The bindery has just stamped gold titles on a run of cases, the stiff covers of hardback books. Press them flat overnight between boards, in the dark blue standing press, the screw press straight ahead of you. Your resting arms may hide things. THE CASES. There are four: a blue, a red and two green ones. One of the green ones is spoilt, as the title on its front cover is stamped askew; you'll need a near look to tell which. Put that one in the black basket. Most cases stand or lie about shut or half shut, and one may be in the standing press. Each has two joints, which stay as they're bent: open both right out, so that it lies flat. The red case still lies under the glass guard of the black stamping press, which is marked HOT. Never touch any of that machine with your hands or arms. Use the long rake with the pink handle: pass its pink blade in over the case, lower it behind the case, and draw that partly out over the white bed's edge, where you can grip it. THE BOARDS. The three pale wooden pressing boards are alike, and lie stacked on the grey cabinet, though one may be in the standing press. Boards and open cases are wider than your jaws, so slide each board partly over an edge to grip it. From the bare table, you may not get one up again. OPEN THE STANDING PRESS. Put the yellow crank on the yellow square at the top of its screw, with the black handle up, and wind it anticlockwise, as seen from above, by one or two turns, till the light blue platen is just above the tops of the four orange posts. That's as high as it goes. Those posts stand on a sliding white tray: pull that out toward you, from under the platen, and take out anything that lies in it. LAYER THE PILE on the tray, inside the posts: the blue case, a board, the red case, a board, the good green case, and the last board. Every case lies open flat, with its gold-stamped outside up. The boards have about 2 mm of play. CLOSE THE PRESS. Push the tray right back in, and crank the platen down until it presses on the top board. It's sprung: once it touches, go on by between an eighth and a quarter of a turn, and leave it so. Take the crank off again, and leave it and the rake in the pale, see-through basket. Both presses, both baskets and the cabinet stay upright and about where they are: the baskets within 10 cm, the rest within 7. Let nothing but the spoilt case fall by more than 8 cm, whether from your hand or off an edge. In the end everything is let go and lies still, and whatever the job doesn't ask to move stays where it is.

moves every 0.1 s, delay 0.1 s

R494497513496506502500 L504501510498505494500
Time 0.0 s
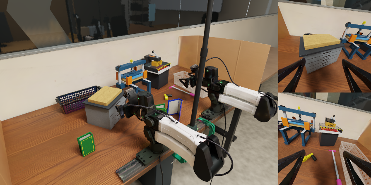C528 R577616525436510576574484565092 L479619447436515575575490566093

R488495525492511503500 L507503520496510488500
R491508522483515503500 L520506516494513482500
R499507515480519506500 L533500509497515481500
R502492511483521512492 L539491504502515483500
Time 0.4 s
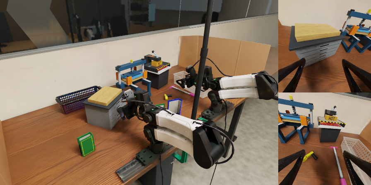C528 R573622529441523578578489562092 L482627449445534577577485562093

R503487511484522514492 L539483503505515484500
R503488510484523515500 L539481503506515483500
R501488509484522516500 L540483503505516483500
R498487509484522517500 L541485503505516482500
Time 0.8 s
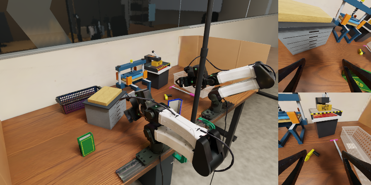C528 R573625530454537581588504548085 L494630448465547581579469552093

R496488508484521518500 L542486503504516482500
R493489506483520519492 L541486502504516482500
R491490505483519519492 L541487502504516482500
R489490505482519519500 L541488501503516481500
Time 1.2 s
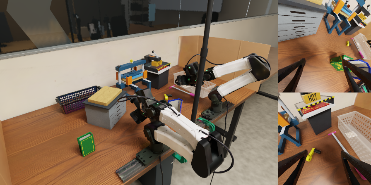C528 R573629530466551579594519528079 L506632446488554583577453542093

R489491505482519518500 L542490500502516481500
R488491506483519518495 L541489501503515481500
R488492506483519518495 L539489502503515481500
R488493506482520518494 L537493501501513481500
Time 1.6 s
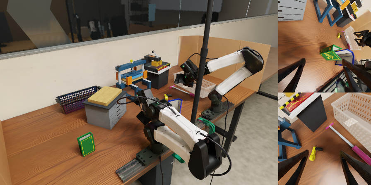C528 R572632530475565572595531506074 L518632446511555583572439531093

R488494506482520518500 L536499498498512480500
R487494507482520517500 L526500498498508485500
R488495506482520516500 L514501499498504490500
R487496507482520516495 L507501499498502494500
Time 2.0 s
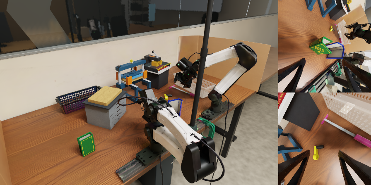C528 R571634530481577561591538481069 L527631446528552580565428524093

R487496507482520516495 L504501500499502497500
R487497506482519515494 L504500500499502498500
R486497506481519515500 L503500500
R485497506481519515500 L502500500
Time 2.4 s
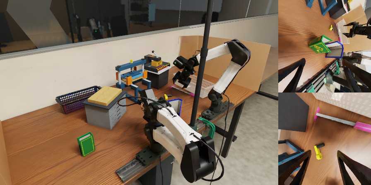C528 R570637531484587547581539456062 L528632445530553579563427525093

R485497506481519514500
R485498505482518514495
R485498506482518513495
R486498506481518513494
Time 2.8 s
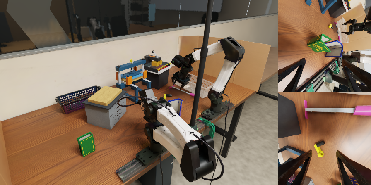C528 R568639531483594530567534434058 L529632445532553579562426524093

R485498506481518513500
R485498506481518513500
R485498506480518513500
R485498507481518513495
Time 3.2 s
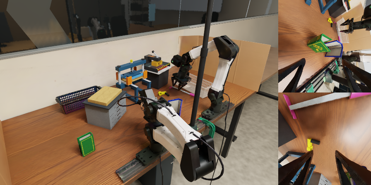C528 R566642531478597513551523417053 L529632445532553579563426524093

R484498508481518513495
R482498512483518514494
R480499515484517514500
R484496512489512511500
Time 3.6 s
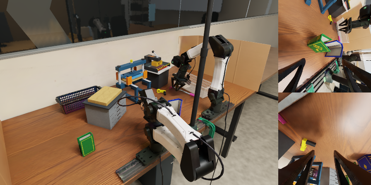C528 R564644533470595499533509406046 L529632445532553579563426524093

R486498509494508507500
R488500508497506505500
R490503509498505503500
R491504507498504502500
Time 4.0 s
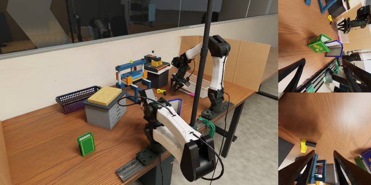C528 R562646534465593493525502403045 L529632445532553579563426523093

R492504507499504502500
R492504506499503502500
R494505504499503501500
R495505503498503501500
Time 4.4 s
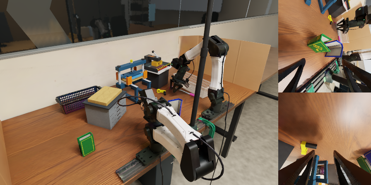C528 R561648534464593493522501403045 L529632445532553579563426523093

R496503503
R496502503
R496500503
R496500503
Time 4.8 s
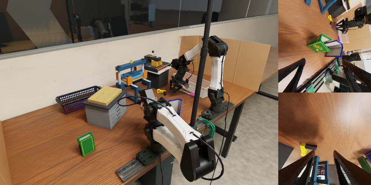C528 R561649534464593492521500402045 L529632445532553579563426523093

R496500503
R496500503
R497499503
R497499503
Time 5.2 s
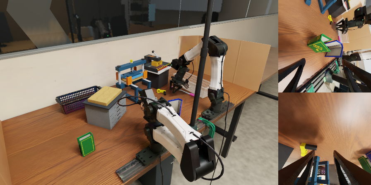C528 R560649535464593492520499402045 L529632445532553579563426523093

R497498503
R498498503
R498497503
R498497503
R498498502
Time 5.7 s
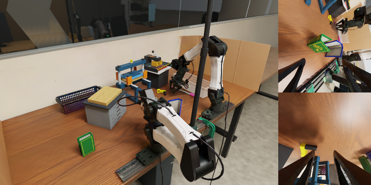C528 R560649535463593492520499402045 L529632445532553579563426523093

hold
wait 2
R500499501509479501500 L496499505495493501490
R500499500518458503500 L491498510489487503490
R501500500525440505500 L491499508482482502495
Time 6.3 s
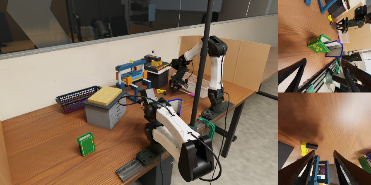C528 R560649535463593492527503404045 L530632446532554578564427524086

R501500500528431505500 L488499506478477501500
R501500499530426505500 L487497507478475501489
R501500499531424505500 L486494509479474501489
R501500499531423506500 L487492509480474502485
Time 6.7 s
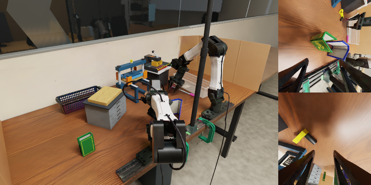C528 R559649536463592492577526442045 L531632448524573564561437548075

R501500499532423506500 L489490510481474502490
R501500499532423506500 L492488510482476501495
R501501498532422505500 L494488511483477500500
R502501498532422505500 L497488511484479499489
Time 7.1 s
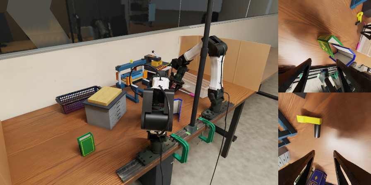C528 R559649536463592492591538516045 L530631450511588546551455574063

R502501498532422506500 L499488510484480499489
R502501498532422506500 L502488510483481499485
R502501498532422505500 L504488510483482498490
R502501498531423505500 L502488511484482499495
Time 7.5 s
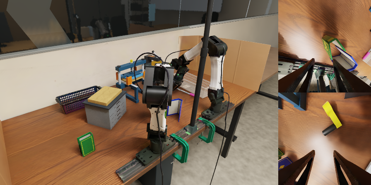C528 R559649536463592492550527582045 L531630452504597524537476590045

R502501498531423505500 L501487511485481499500
R505502497526436504500 L501488516486481500490
R509503496520448502500 L501489520488482501490
R506502498516459498500 L500491516494486501495
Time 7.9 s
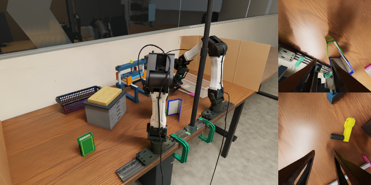C528 R559649536463592492485502599045 L532627456501600504522496597035

R502501499514466495500 L499493508498490500500
R498499502514470492500 L498494501500493500500
R494499502514471490500 L498495500500495500500
R492500503514473488500 L498495500500496500500
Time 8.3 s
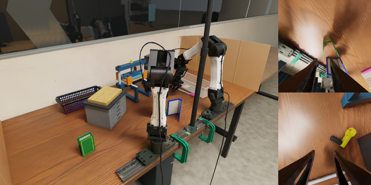C528 R559648537468595495453489588045 L532627459501600500515500599033

R492501505514474487500 L498495500500497500500
R493501506515476486500 L499497501
R494501506515477485500 L499498500
R493501506516478484500
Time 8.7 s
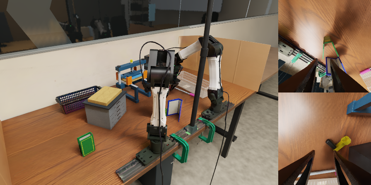C528 R554647539478598502432483572045 L532626459501600500513500599033

R494502508515480485500
R498503506512485487500
R500503505512485487500
R499503504512485487500
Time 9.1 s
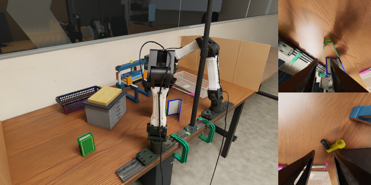C528 R550647541488598513419483556045 L532626459501600500512500599033

R498502502511486487500
R499503501510486488500
R500504500510487488500
R499505498509486488500
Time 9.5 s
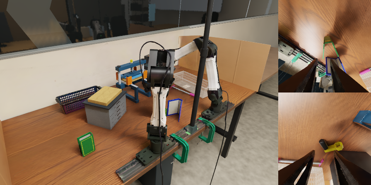C528 R548648541496598521411487543045 L532626459501600500512500599033

R500505498508488490500
R502503500505492493500
R504502501503495495500
R504502500502497495500
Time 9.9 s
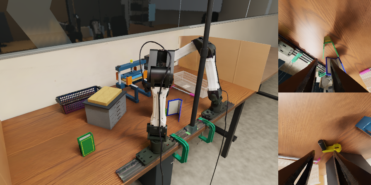C528 R547649541500596527407490534045 L532626459501600500512500599033

R504503499502497496500
R503503499501497496500
R503502498501498497500
R503502498
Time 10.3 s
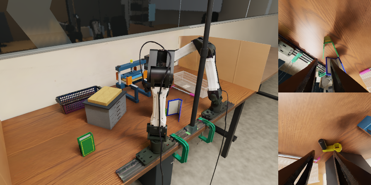C528 R547649541501596528406492532045 L532626459501600500512500599033

R502502498
R502502498
R503502498
R502502498
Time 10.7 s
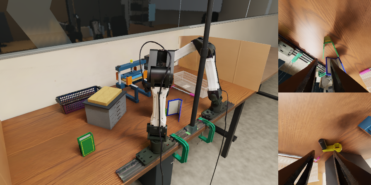C528 R547649541502596529405492531045 L532626459501600500512500599033

R502502498
R502502498
R502502499
R502502499
R502509505504496496495
R501514510509492493495
R501513511509492493500
R503512509506493494500
R502510508504495497500
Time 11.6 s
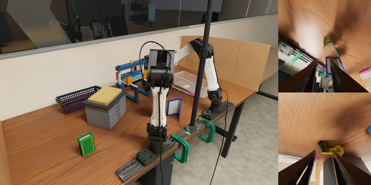C528 R547653543505594535403496525041 L532626459501600500512500599033

R502510506502496498500
R503508504501498498500
R503507505501499498493
R504507505501500499493
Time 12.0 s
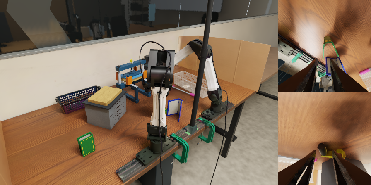C528 R548656544506593536402498521039 L532626459501600500512500599033

R505508505500500499500
R506508504500500498500
R504506504
R503503505
